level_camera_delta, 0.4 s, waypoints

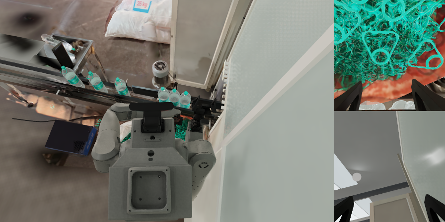R 222 783 485, 16 -94 30, 99 16 -4, 89. L 91 1387 608, 1 100 4, -97 0 23, 61. Camera 1488, 1 89 47, 100 -1 0

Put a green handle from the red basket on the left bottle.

R499502501500500500500 L502515495499500501499
